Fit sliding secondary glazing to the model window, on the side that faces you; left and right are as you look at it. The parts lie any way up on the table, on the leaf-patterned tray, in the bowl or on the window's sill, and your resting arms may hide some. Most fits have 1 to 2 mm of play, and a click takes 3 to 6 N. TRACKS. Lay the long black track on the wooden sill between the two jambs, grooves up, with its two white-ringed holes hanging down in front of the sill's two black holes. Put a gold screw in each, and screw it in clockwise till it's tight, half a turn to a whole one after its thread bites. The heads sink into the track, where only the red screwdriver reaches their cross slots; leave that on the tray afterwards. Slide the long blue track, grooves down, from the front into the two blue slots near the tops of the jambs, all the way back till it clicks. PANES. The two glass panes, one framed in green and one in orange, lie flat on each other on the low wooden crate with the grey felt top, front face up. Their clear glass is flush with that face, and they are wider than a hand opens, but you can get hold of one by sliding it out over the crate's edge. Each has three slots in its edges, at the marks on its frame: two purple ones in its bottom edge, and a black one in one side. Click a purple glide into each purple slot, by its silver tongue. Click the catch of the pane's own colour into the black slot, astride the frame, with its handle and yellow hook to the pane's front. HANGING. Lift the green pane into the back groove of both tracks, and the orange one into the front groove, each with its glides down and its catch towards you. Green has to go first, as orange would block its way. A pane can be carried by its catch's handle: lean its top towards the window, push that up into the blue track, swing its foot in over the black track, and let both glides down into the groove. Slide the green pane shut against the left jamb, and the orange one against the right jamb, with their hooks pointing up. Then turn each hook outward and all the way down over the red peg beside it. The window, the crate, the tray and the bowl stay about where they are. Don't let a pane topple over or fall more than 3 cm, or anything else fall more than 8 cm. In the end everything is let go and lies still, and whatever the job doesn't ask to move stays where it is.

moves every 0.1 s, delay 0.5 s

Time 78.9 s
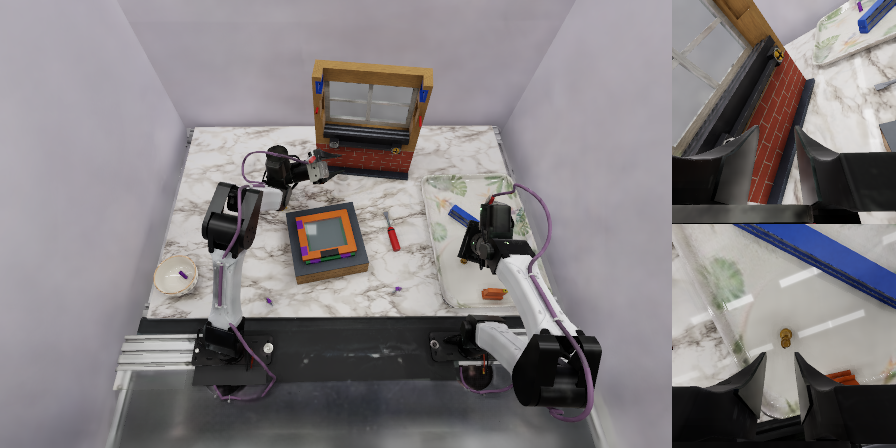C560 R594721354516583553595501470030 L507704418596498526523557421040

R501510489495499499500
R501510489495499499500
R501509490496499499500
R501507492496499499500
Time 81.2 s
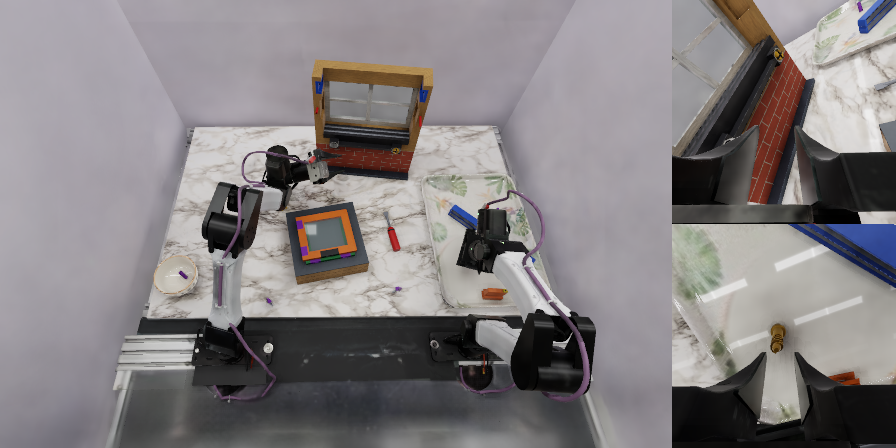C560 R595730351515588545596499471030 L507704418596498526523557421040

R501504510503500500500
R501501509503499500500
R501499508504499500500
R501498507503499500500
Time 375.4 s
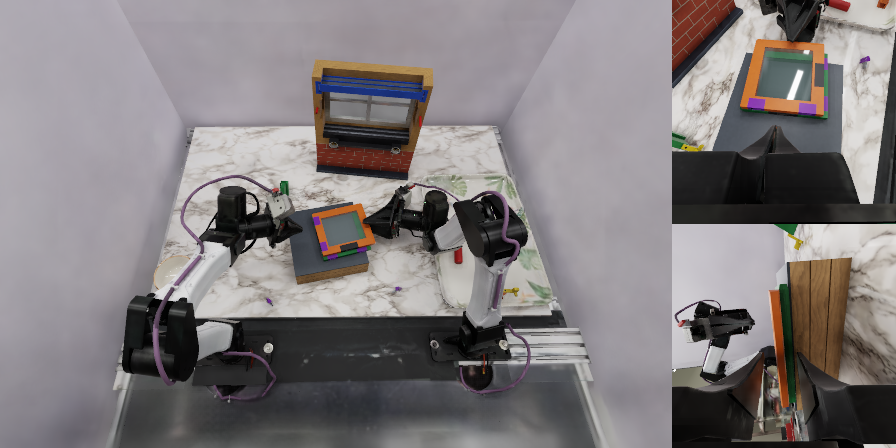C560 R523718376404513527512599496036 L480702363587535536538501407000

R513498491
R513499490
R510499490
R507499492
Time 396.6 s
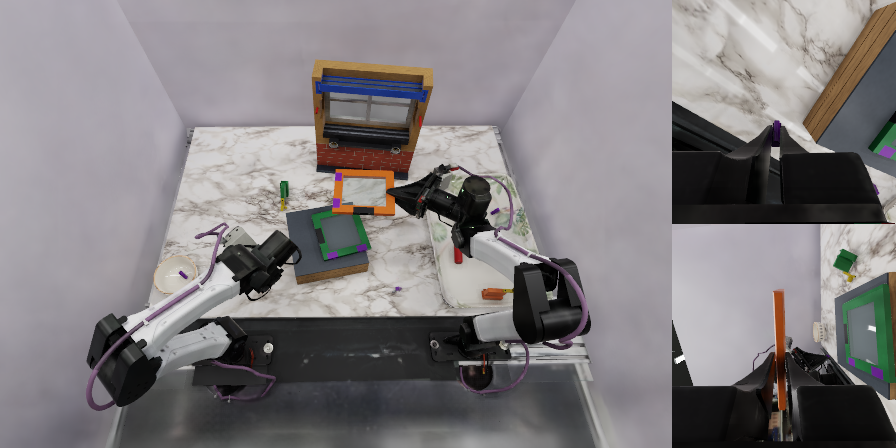C560 R535679377417506556503600493010 L457718336481587546573481566009

R511497499494522503491 L533459540516508479492
R513497499494523504491 L534457541517508479492
R513499499494522503491 L532458539516508480492
R512501500496516503491 L534455542518508479492
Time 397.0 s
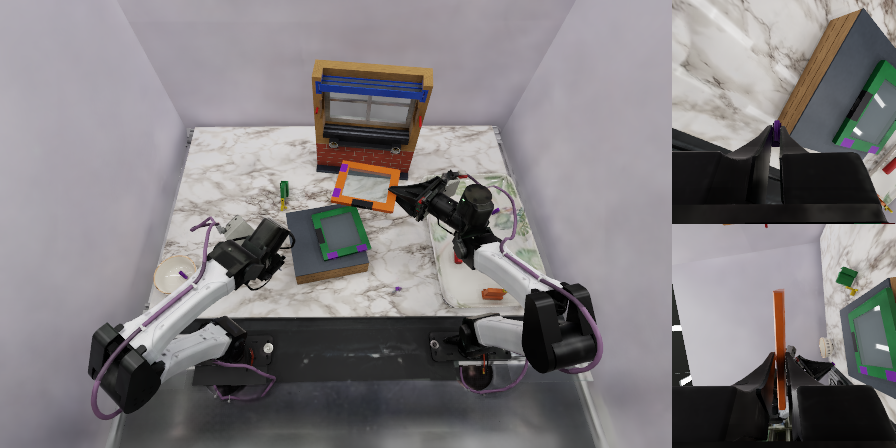C560 R536676376428507569499599490010 L462713344493584553570466562009

R511504502497512502491 L534453543519509478492
R509506503498508501491 L532454540518508480492
R506505501498505501491 L533450542519509479492
R503503498499503501491 L534447543521509478492
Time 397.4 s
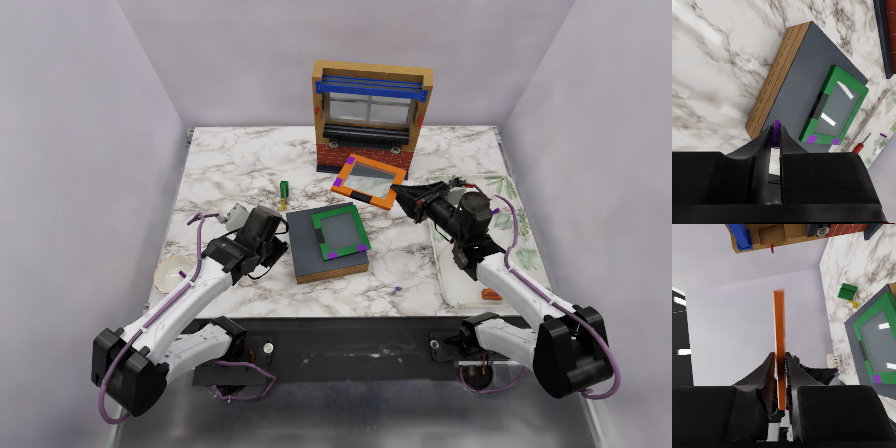C560 R537673375441509580496599486010 L467707352506579561565450557009

R502501497 L531448540520508479492
R502500497 L531445541521507478492
R501498497 L532442541522507477492
R500497499 L530443539521506478492
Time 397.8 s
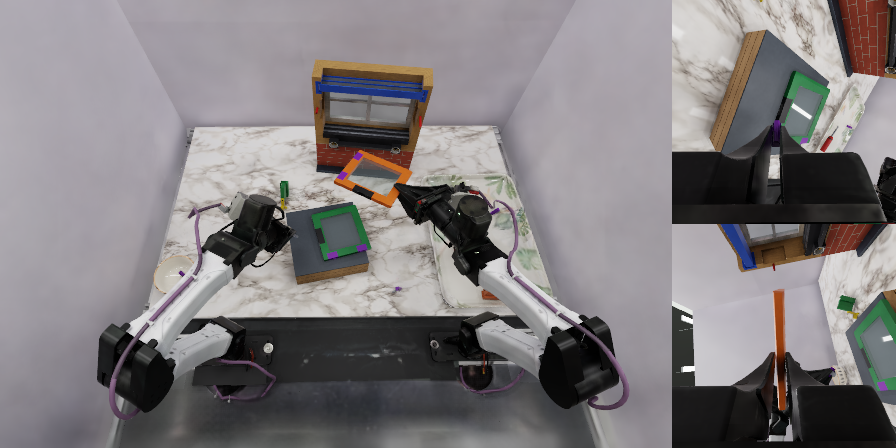C560 R539673376449511585494599484010 L472701361519571568557436551009

R500497500 L530439540522507477492
R499498500 L530436541523507477492
R500498500 L527436538522506478492
L527438533521506479492
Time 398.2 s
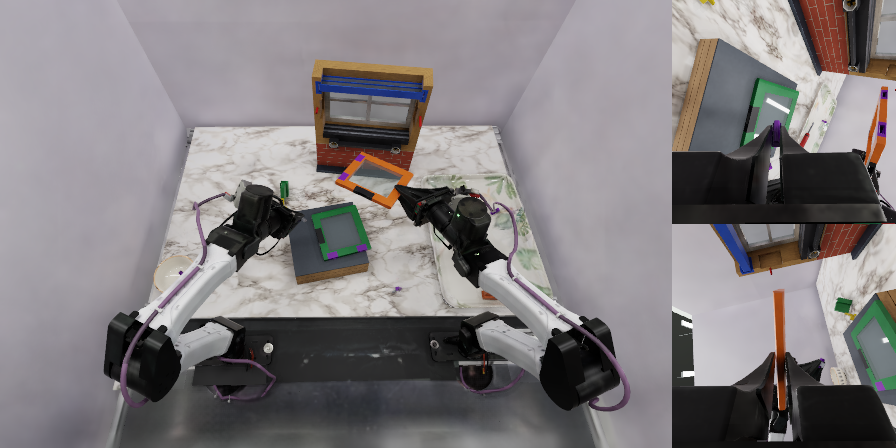C560 R540675375451512586494598483010 L478696371530560574549424542009

L526440526520506481492
L525443522519506483492
L523447519518506485492
L520451514516506487492
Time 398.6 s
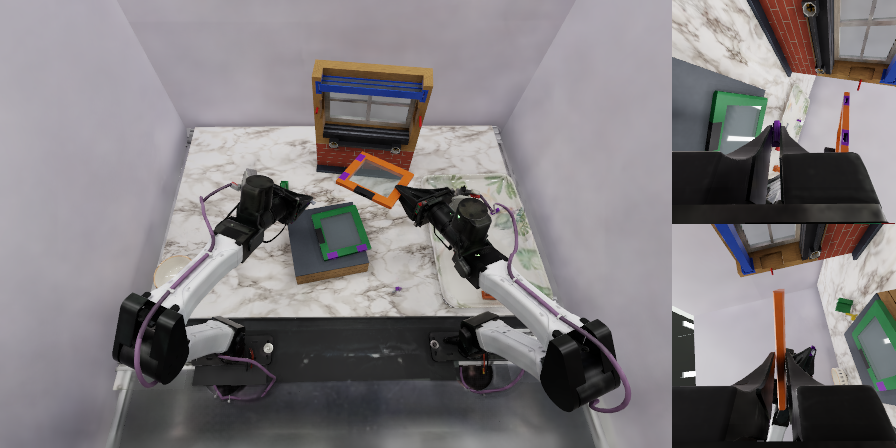C560 R540675375451512587493598483010 L484690380539547579536413533009

L519456507514506490492
L519459502513506492492
L519462499512506493492
L520464498511505494492
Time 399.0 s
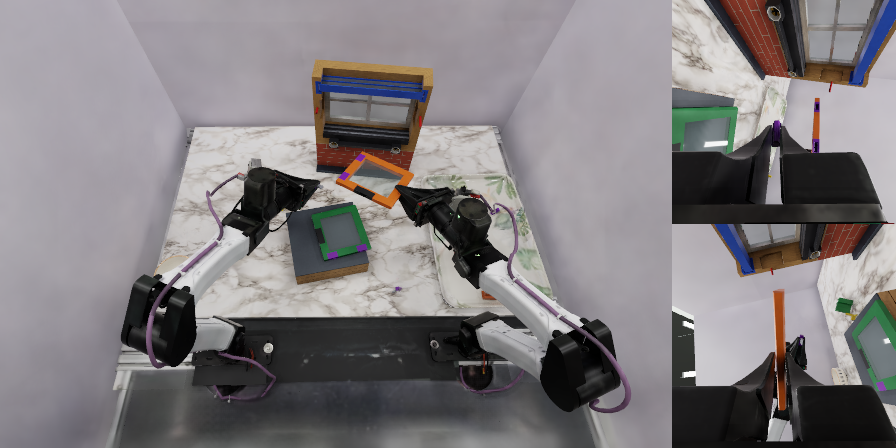C560 R540674375451512587493598483010 L488684388544535583525407525010

L518466499511504494492
L516467499510504494492
L512467501510503495492
L509469503510502495492
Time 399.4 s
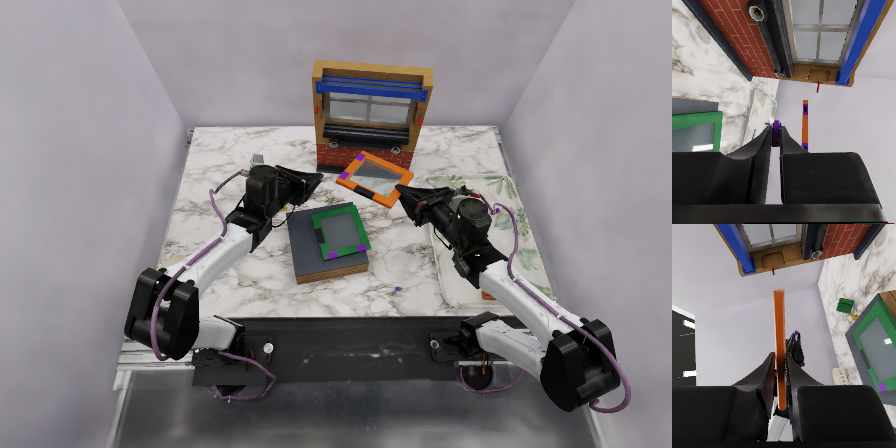C560 R540674375451511587493598483010 L491681390547529584521405521010

L508469503510502495492
L508469503510503495492
L507470503510503495492
L508470502509503495492
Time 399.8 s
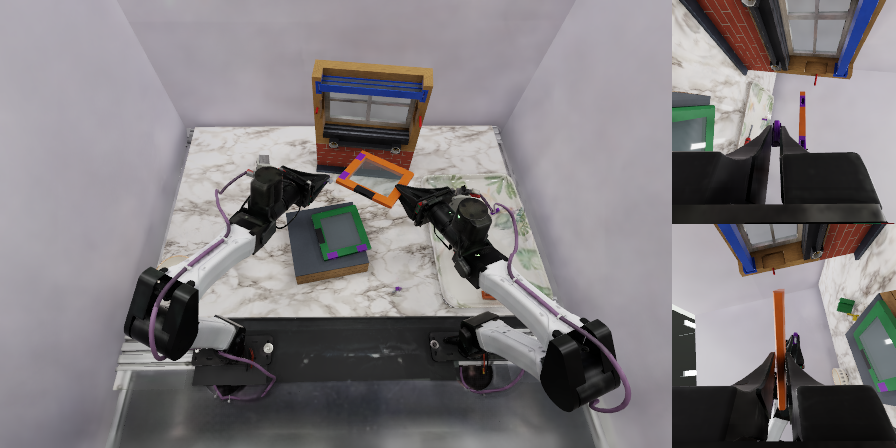C560 R540674375451511587493598484010 L494680388549527583520404520010

L507472502509503496492
L506477501507503497492
L504487500504502498492
L503496499
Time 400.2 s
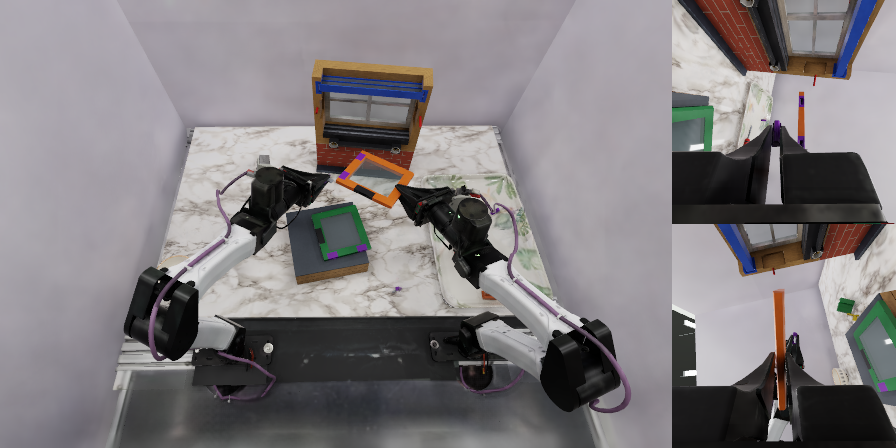C560 R540674375451511587493598484010 L495679388548527583519404519010

L501501498
L501503499
L500503499
L500503500
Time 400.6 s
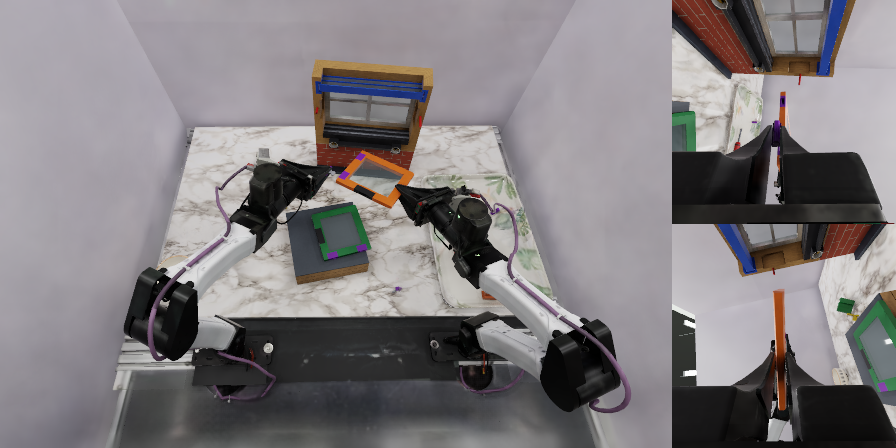C560 R540674375451511587493598484010 L496672389550519585516402512010

L499503500
L499503500
L500503500
L499503500
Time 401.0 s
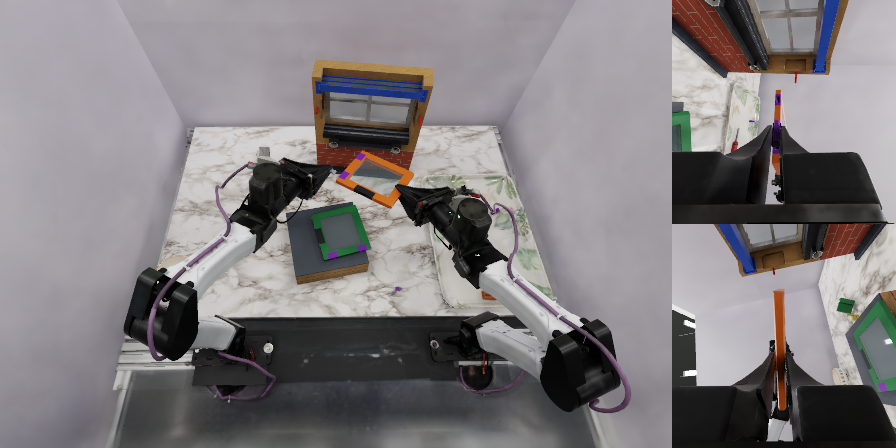C560 R540674375451511587493598484010 L496671389551517584515402511010

L499503500
L499503500
L499503500
L500503500
L500503500
L500503500
L500503500
L501503500
L502503499
L503503499
L504504499
L504504499
L504504500
L503504500
L502503501
L502503501
L502503501
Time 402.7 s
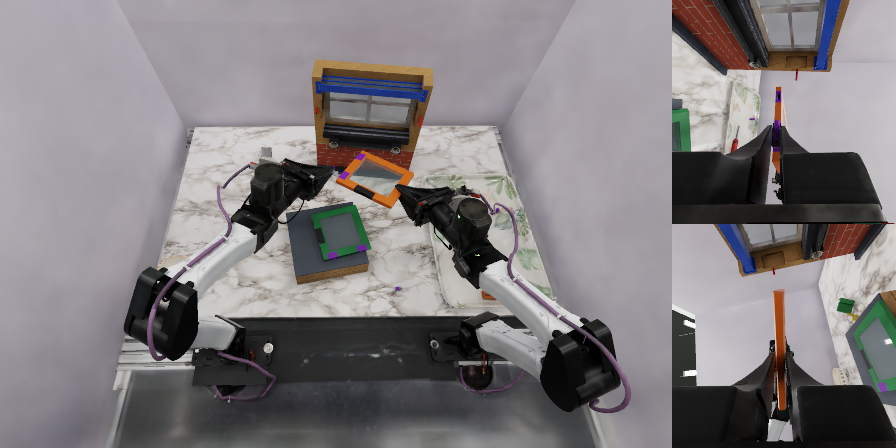C560 R540674375451511587493598484010 L498672388552518583516402511010

L501502501
hold
hold
hold
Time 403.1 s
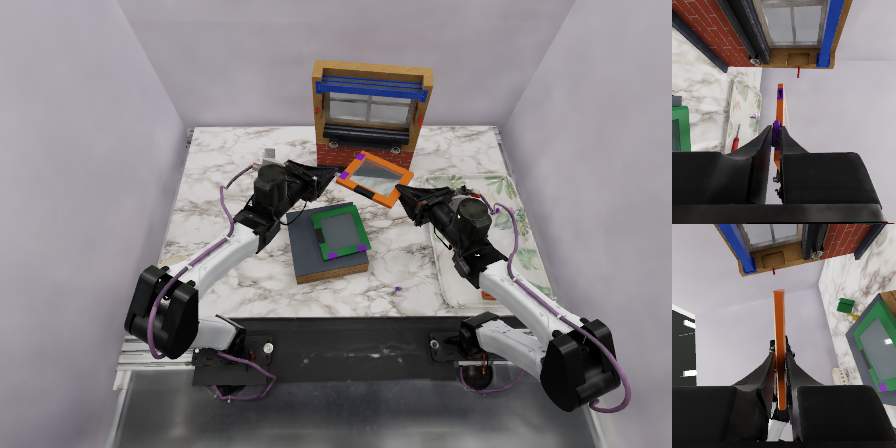C560 R540674375451511587493598484010 L499673388553519583516402511010

hold
hold
hold
hold
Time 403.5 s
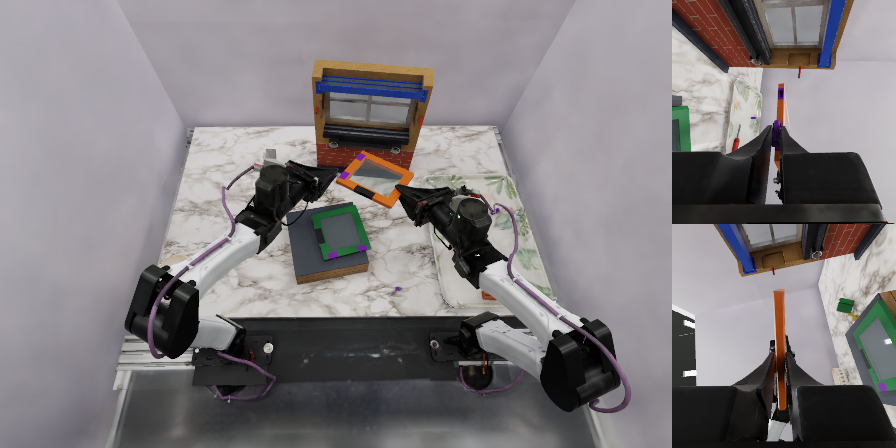C560 R540674375451511587493598484010 L500673388552519583517402512010

L499502500
L499502500
L499502500
hold
hold
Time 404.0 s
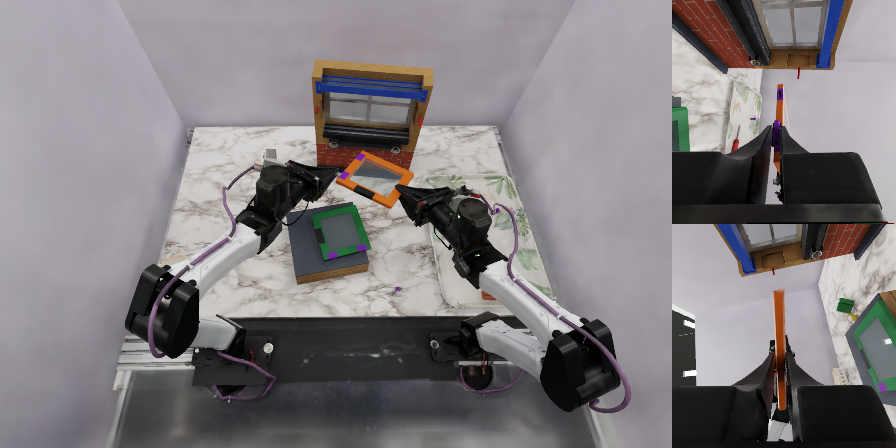C560 R540674375451511587493598484010 L500673388552518584516402511010

L501500500
L501500499
L502500499
L503500498
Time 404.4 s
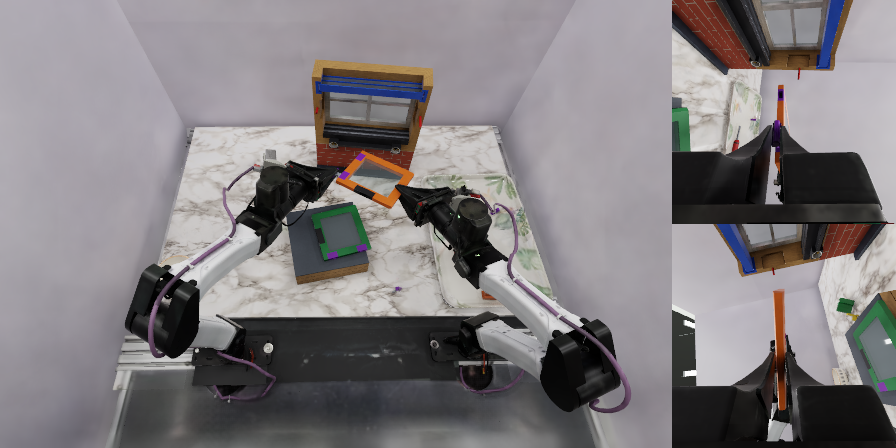C560 R540674375451511587493598484010 L500673388551518584516402511010

L503500499
L502500499
L502500498
L502500498
L502501498
L502500498
L502501499
L502501499
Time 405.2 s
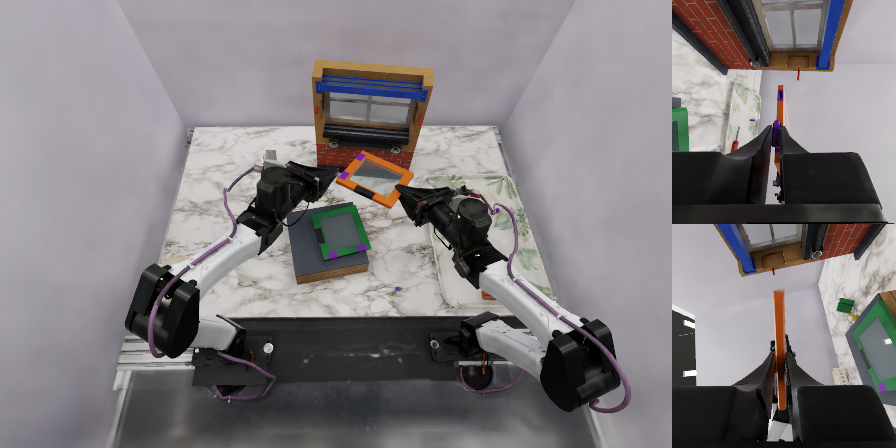C560 R540674375451511587493598484010 L500673388551518584516402511010

L501501499
L502500499
L503501498
L503500498
L504500497
L503500498
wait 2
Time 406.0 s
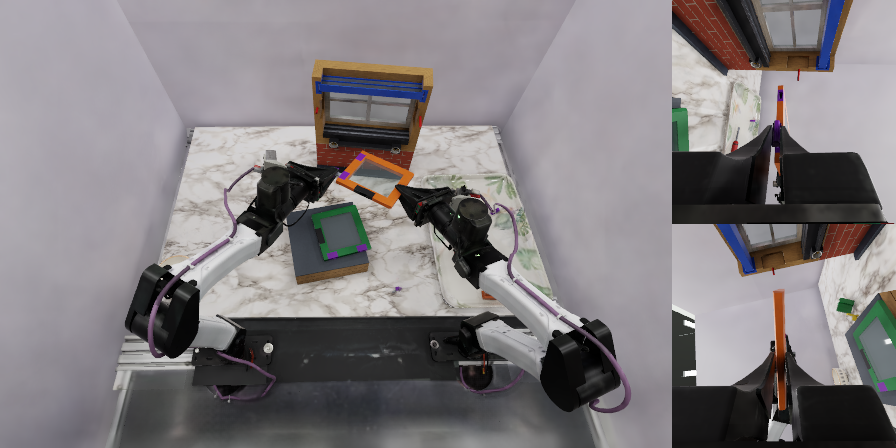C560 R540674375451511587493598484010 L500673388550518585516402511010

hold
hold
hold
hold
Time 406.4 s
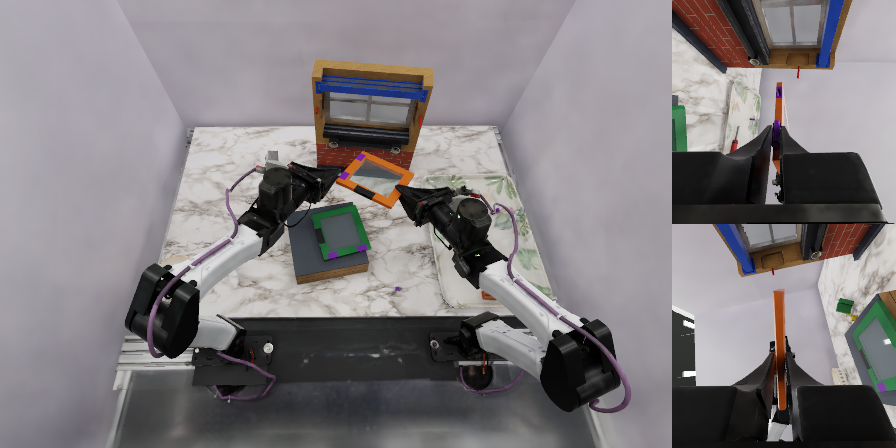C560 R540674375451511587493598483010 L501673387551518584516402511010

L501501500
L502501499
L502500499
L502500499
L502501499
L502500499
L502500499
L502500499
L502500499
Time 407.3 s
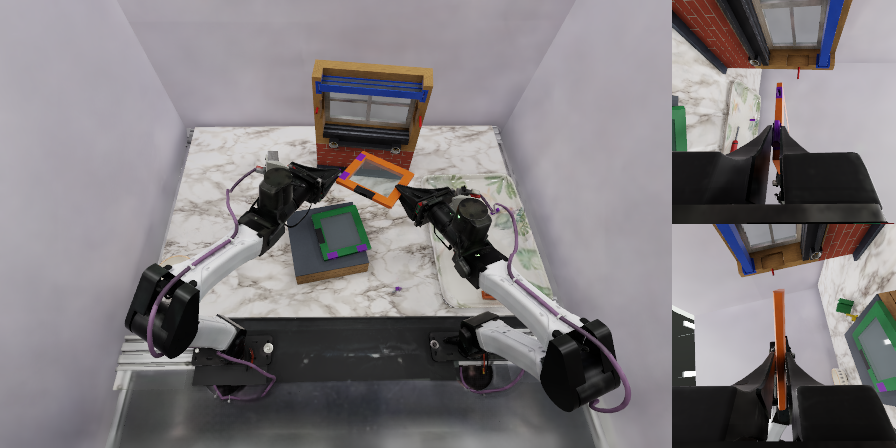C560 R540674375452511587493598483010 L501673387550518584516402511010

L502500499
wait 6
L498500501
L496500502
L496500502
L494500504
L492500505
L490500505
L490501505
L490500505
L491500506
L491500506
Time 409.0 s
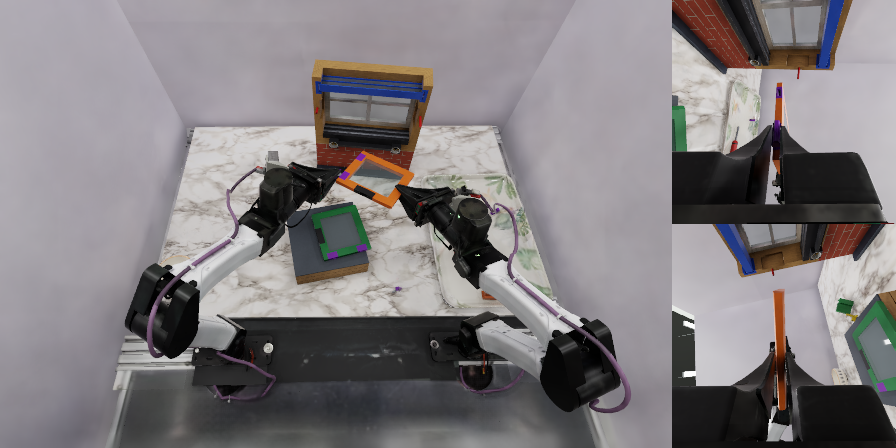C560 R540674375452511587493598483010 L501673387551518584516402511010

L491500506
L491500506
L491500506
L491500506501497501492
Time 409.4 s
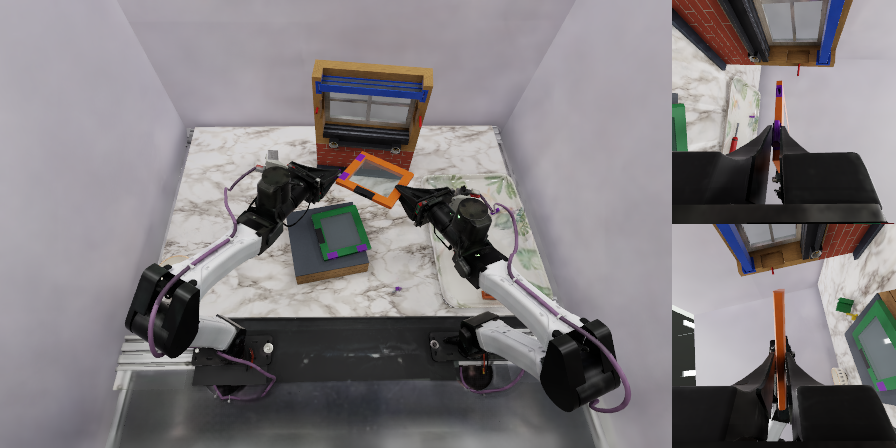C560 R540674375451511586493598483010 L501673387553518583515402511010

L492500506501497501492
L494500505501497501492
L496500503
L498497502
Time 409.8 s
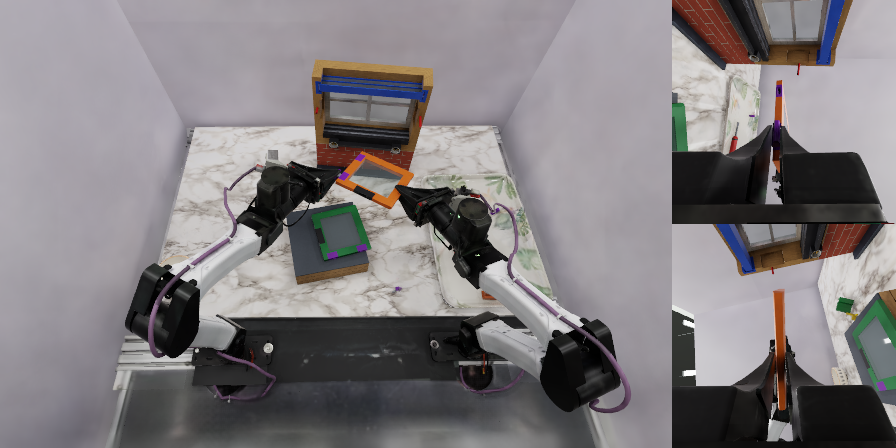C560 R540674375451511586493598483010 L501673387554518582515402511010

L499495501
L499495501
L500495500
L500495500
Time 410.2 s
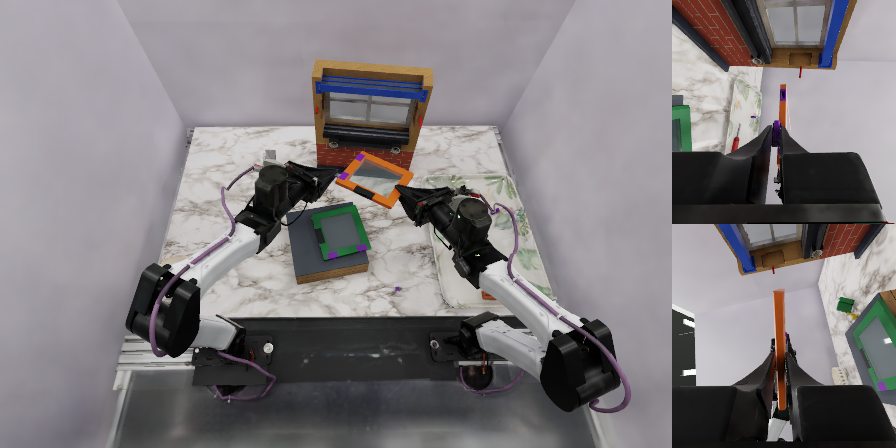C560 R540674375451511586493598484010 L499674388553519583516402513010

L501495499
L501495499
L501496499
L501497499
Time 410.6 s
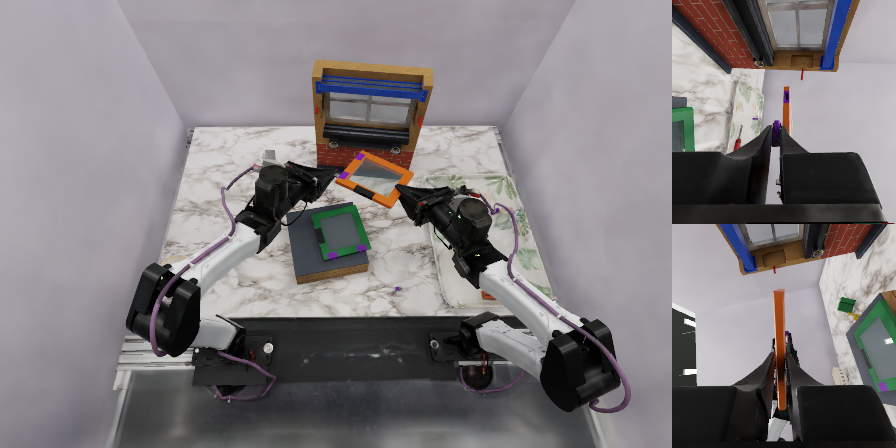C560 R540674375451510586493598484010 L499675388552520583517402513010

L501498499
L501499499
hold
hold
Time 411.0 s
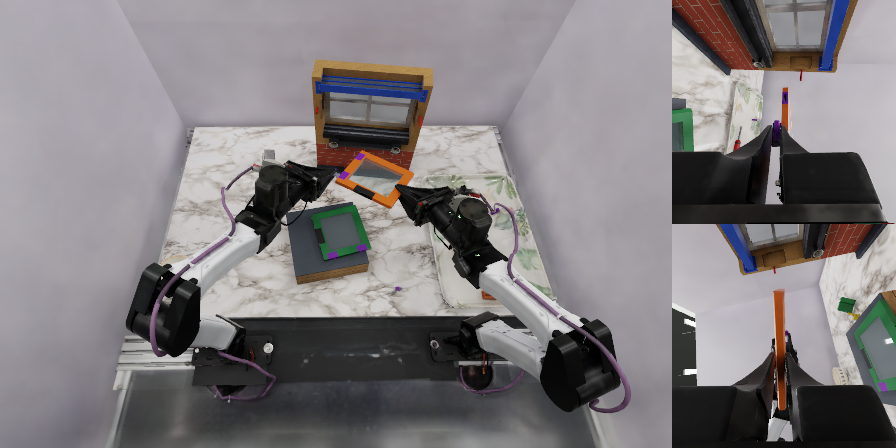C560 R540674375451510586493598484010 L499674389551519584516402512010

hold
L500499499
L500498500
L500497500
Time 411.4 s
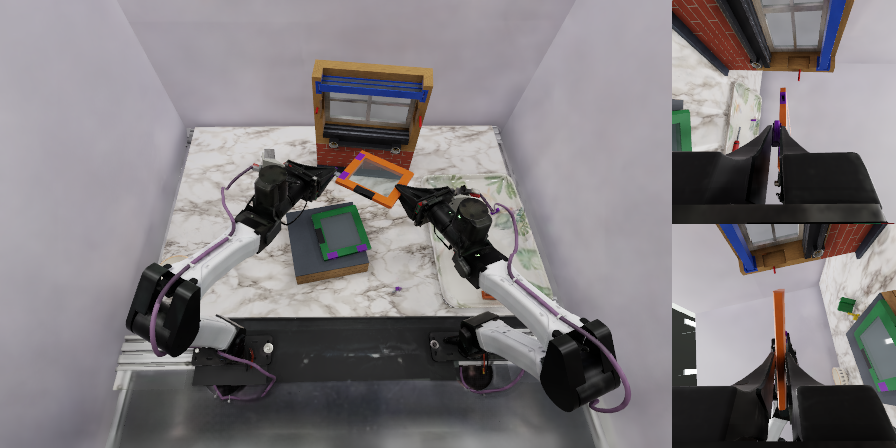C560 R540674375451510586493598484010 L499673389551518584516402511010

L501496500
L501495500
L501494501
L501493501
L501494501
L501496500
L500497500
L500497500
L500497500
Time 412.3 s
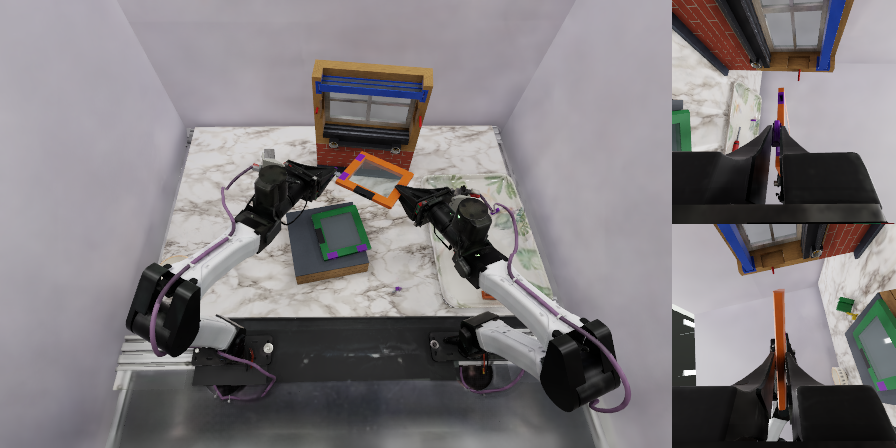C560 R540674375451511586493598484010 L499673389551518584516402511010

hold
hold
hold
hold
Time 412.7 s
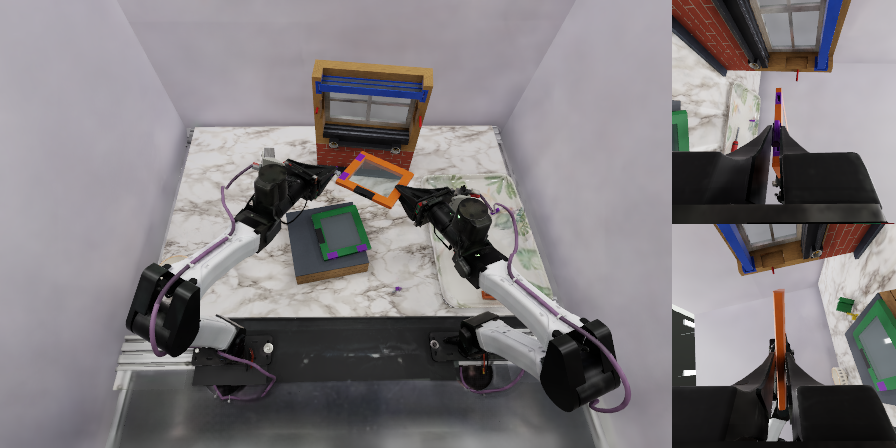C560 R540674375451511586493598484010 L499672389551517584516402511010

hold
hold
hold
L501500499
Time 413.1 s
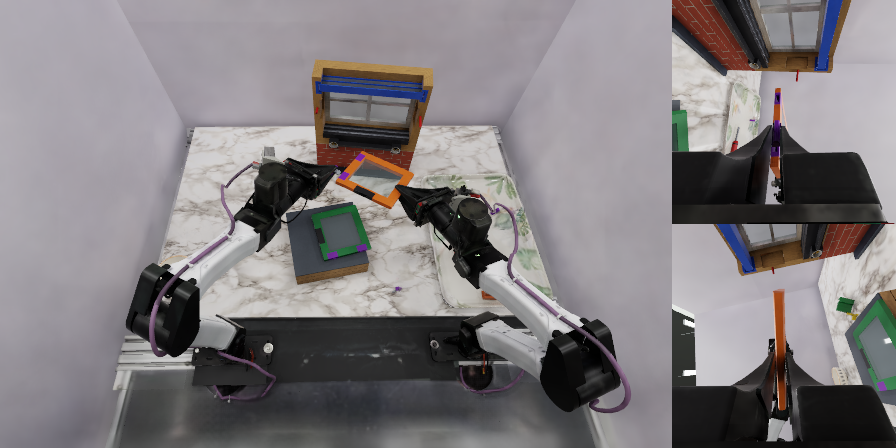C560 R540674375451511586493598484010 L499672389551518584516402511010

L502501498
L502502497
L502503497
L501504497
L501506497
L501507497
L501507497
L501508497
L501508498
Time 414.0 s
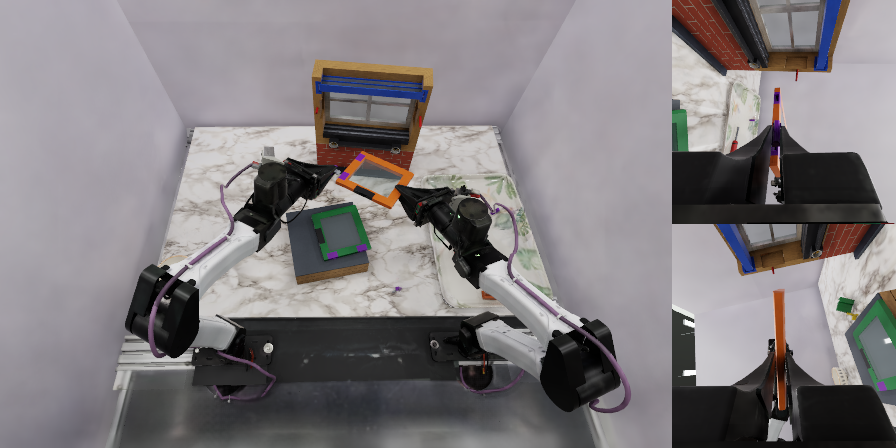C560 R540674375451511586493598484010 L499671389551518584516402511010

L501508498
L501508498
L501509498
L500508498
L499504500
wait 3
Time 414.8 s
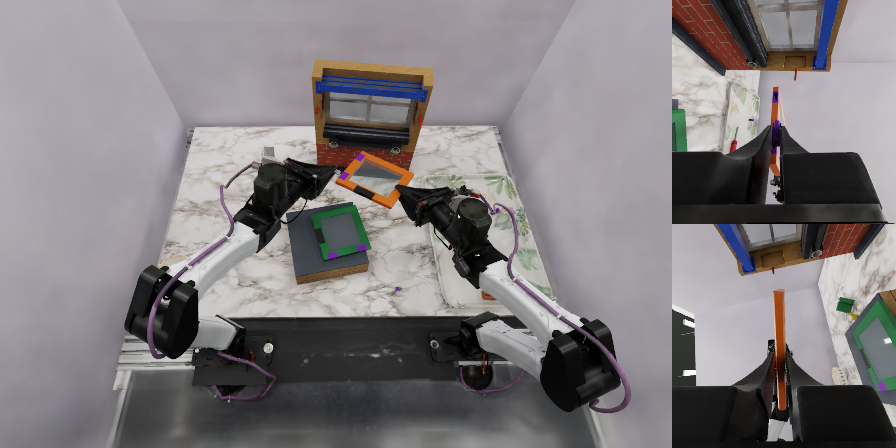C560 R540674375451511586493598484010 L499672388552518584516402511010

hold
hold
L500502500
L501503499
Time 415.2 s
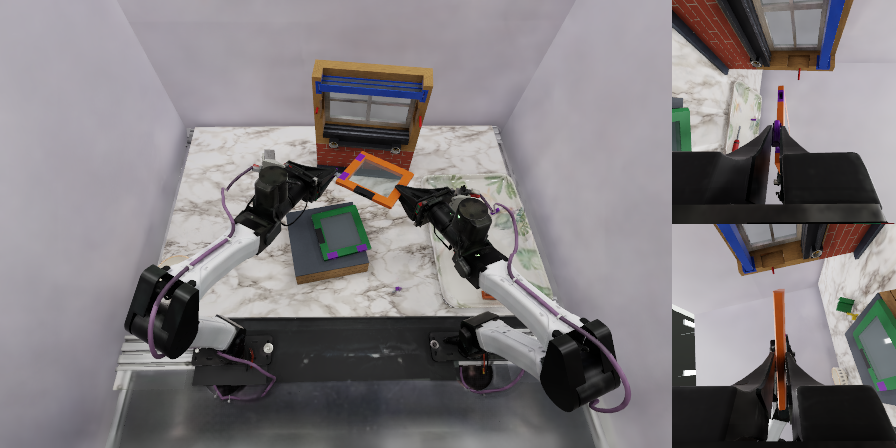C560 R540674375451511586493598484010 L499673388551518584516402511010

L501503499
L500503500
L500502500
hold
L500502500
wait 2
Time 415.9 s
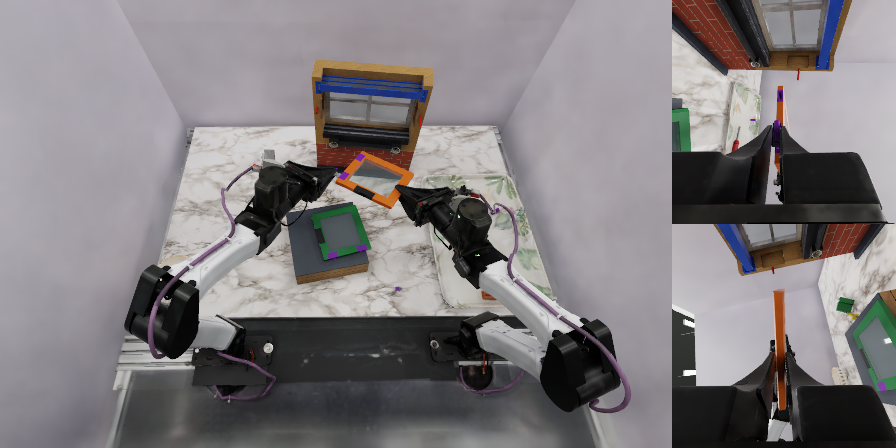C560 R540674375451511586493598484010 L499673388551518584516402511010

hold
hold
hold
L501501499
L502501499
L503501499
L503500499
L502500499
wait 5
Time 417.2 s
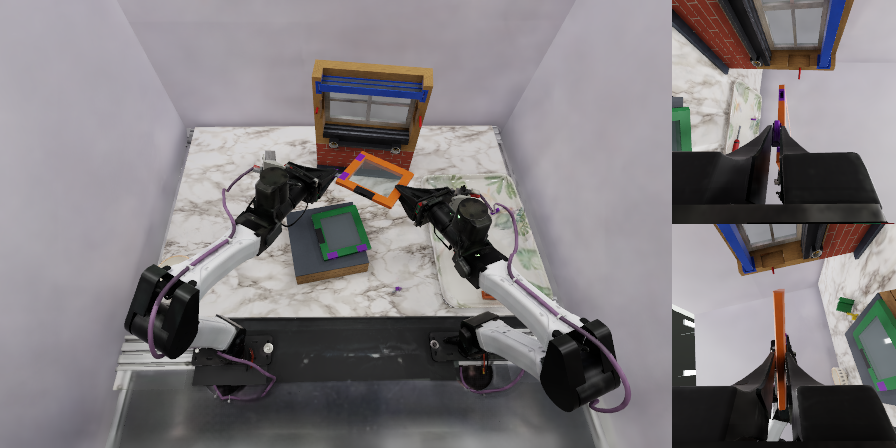C560 R540674375451511586493598484010 L499674388551518584516402511010

L502500499
L502499499
L503500498
L504500498
L504500498
L503500498
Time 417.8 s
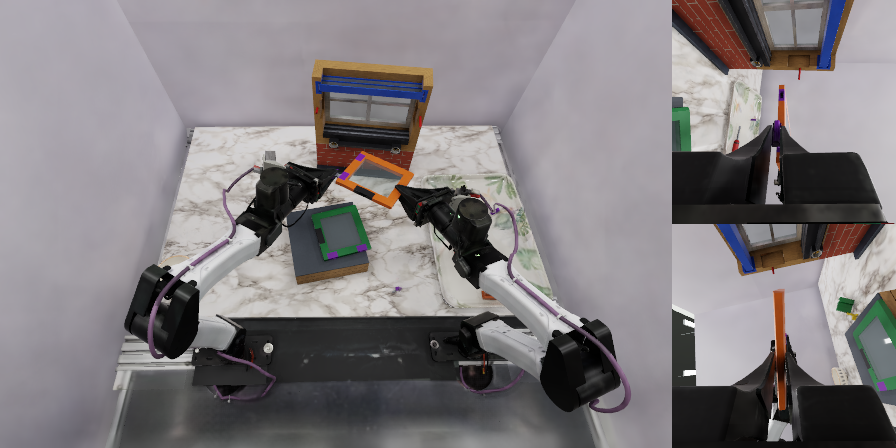C560 R540674375451511586493598484010 L500674388551518584516402511010

L503500498
L503500498
L503500498
L503500498
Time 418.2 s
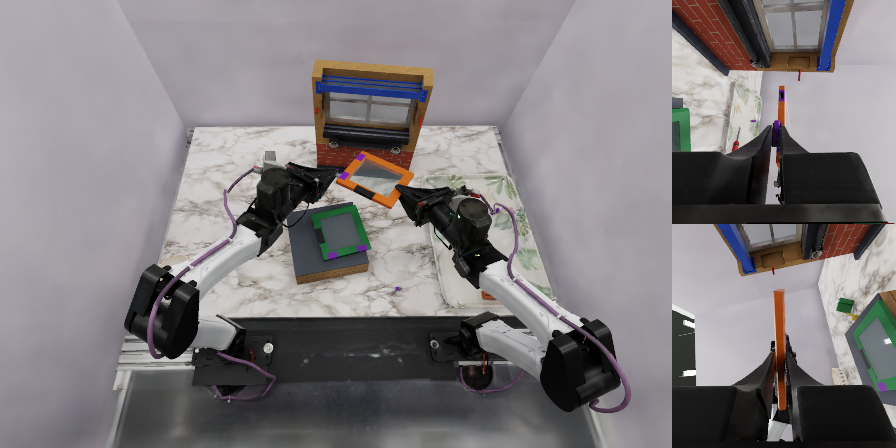C560 R540674375451511587493598484010 L500674388550518585516402511010

L503500498
L502500498
L502500498
L502500498
L502500498
L502500498
L502500498
L502500498
L502500498
L502500499
L502500499
L502500499
L502500499
L502500499
L502500499
L502500499
L502500499
L502500499
L502500499
L502500499
hold
L502500498
L503500498
L504500498
L504500497
L504500497
L504500498
L504500498
L504500498
L504500498
L504500498
L504500498
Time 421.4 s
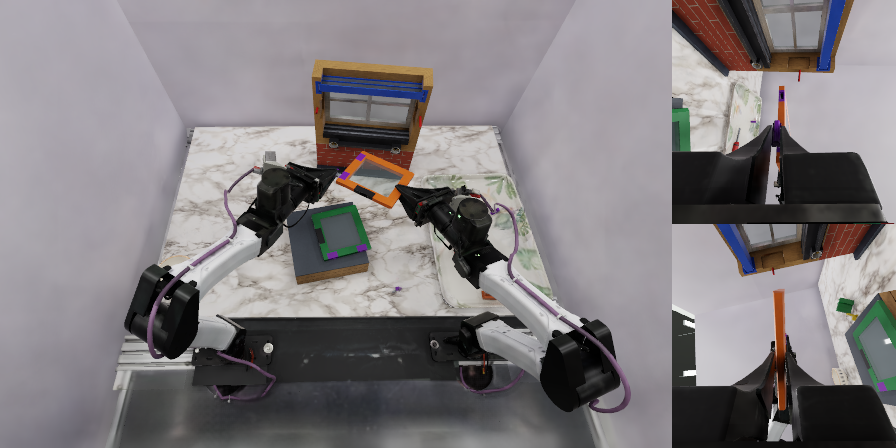C560 R540674375451511587493598484010 L500674388550518585516402511010

L504500498
L504500498
L504500498
L501500499
L498500501
L498500501
L497500502
L494500503
L493500505
L491500506
L491500506
L491500507
L492500507
L492500507
L492500507500497501492
L492500507500497501492
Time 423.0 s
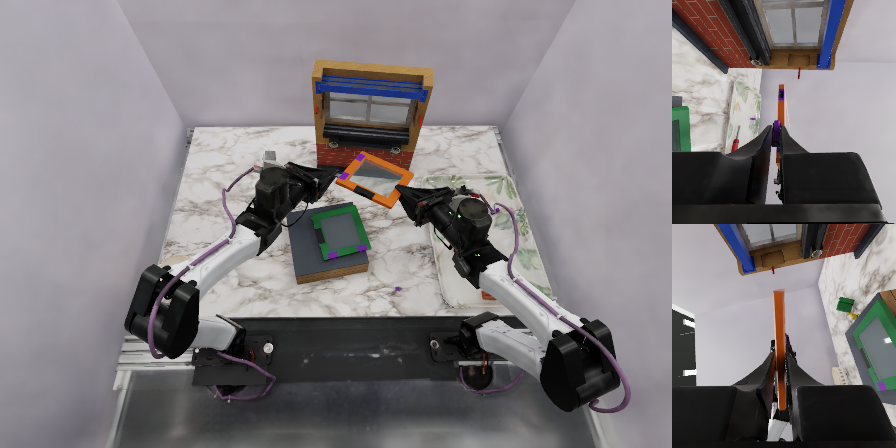C560 R540674375451511586493598483010 L500674387552518584516402511010

L492500507500497501492
L493500506500497501492
L494499506501497501492
L494499505501497501492
L495498505501497501492
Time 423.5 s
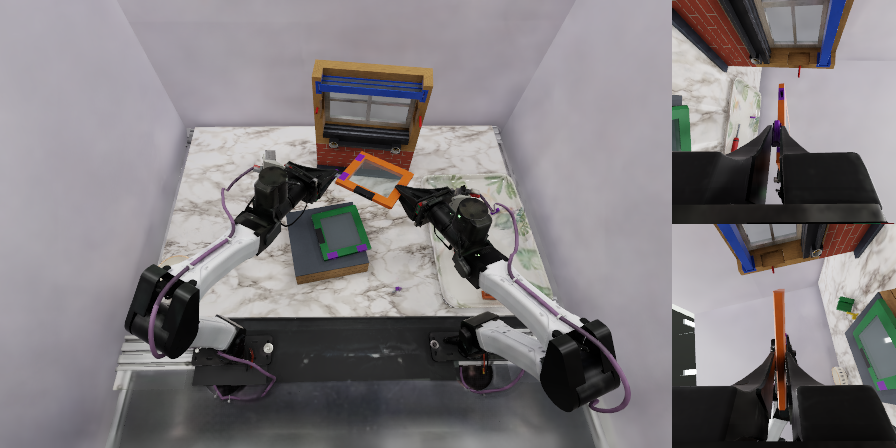C560 R540674375450511586493598483010 L499674387553518583516402511010

L494498505501496501492
R498500499 L494498505501496501492
R498500499 L494498505501496501492
R498500499 L495498504501497501492
